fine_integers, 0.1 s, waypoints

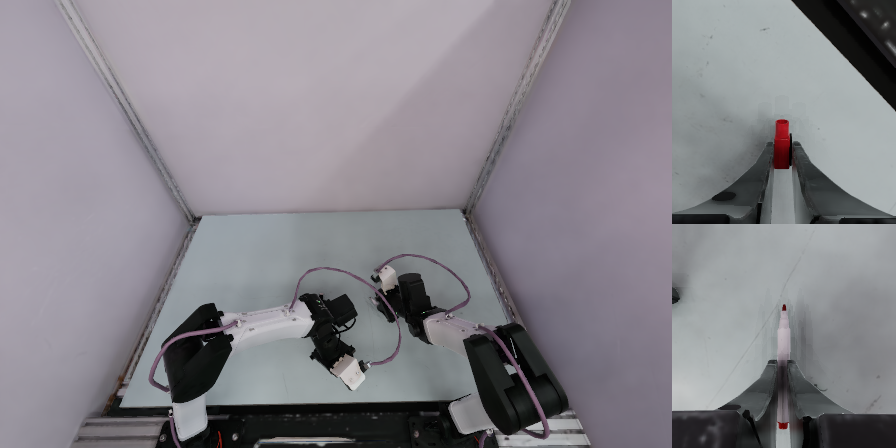R 321 -168 40, 60 50 -62, 62 -78 -2, 8. L 146 -24 40, -40 -31 -86, -67 74 5, 12. Camera -86 -54 864, 68 2 -74, -1 -100 -3
32129,-16835,3986,-24465,-8358,-11660,772,14646,-2404,3966,9601,-24426,1995,1151

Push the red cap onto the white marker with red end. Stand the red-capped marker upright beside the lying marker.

32628,-13435,9571,-23573,-11073,-12388,0,16003,2486,7899,11746,-22179,4309,0
